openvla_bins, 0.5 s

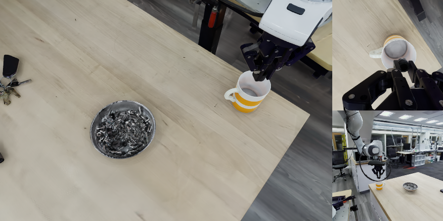R 202 -78 512, 1 46 89, 99 -15 6, 21. Camera 548, -1 -46 -89

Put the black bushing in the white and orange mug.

128 138 153 128 128 128 0
